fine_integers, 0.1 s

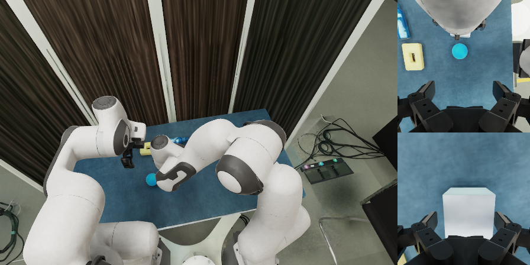R 331 124 66, 1 0 -100, -100 9 -1, 85. L 323 246 301, -2 -1 -100, -100 0 2, 85. Camera -140 -4 1143, 56 -3 -83, -6 -100 -1
33098,12417,6636,-21107,23167,-82,8482,32266,24568,30071,22019,-22101,-55,8497

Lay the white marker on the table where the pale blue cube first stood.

32630,8891,11027,-21474,22983,-80,8500,32263,24571,30068,22019,-22099,-56,8500
